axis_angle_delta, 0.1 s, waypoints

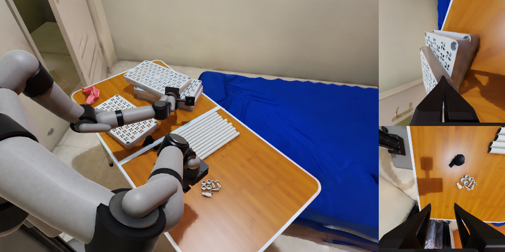R 365 -184 159, 0 0 -100, 99 16 0, 50. L 613 286 98, 64 57 -52, -38 -36 -85, 0. Camera 134 -507 860, 40 56 -73, 82 -58 0

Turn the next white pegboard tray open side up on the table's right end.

right position: 0.1 0.0 0.0; rotation: 0.35 -0.01 -0.94 0.3; gripper: 5.1
left position: -0.9 0.3 -0.3; rotation: -0.79 0.60 -0.09 1.2
